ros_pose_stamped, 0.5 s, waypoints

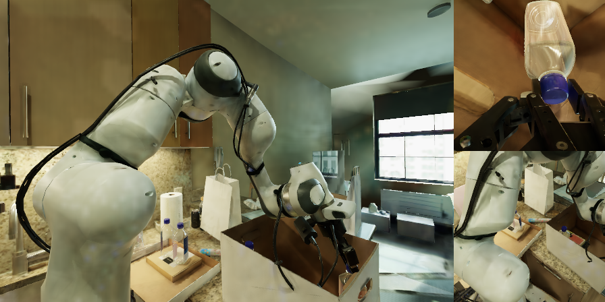R 568 -320 189, 18 -36 -91, 88 48 -1, 31. Camera -105 -348 547, 81 59 0, 59 -81 -2
pose: {position: {x: 0.5684, y: -0.3203, z: 0.1885}, orientation: {x: 0.497, y: 0.843, z: -0.111, w: 0.175}}
gripper: {position: 0.0306}

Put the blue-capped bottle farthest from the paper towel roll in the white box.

pose: {position: {x: 0.5818, y: -0.3306, z: 0.1810}, orientation: {x: 0.489, y: 0.845, z: -0.112, w: 0.185}}
gripper: {position: 0.0000}
